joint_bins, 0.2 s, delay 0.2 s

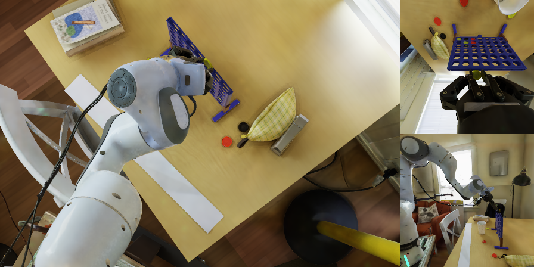R joints 12 8 -6 -126 -46 158 69, 654 62 268, 53 -22 -82, 37 93 -1, 31. Camera 400 -70 1266, 10 6 -99, 49 -87 0

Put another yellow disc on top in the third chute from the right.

128 129 128 128 126 129 130 50
